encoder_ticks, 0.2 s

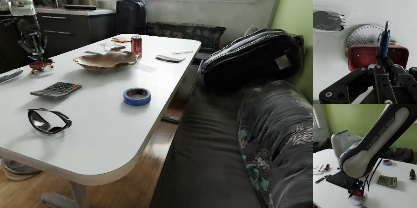R joints 47 44 -10 -93 3 137 101, 540 410 68, 3 -8 -100, 90 44 -1, 10. Camera 269 -507 322, 66 55 -51, 66 -75 4
2588,2553,1929,986,2081,3606,3198,10

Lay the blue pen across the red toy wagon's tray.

2588,2553,1929,986,2082,3607,3196,3
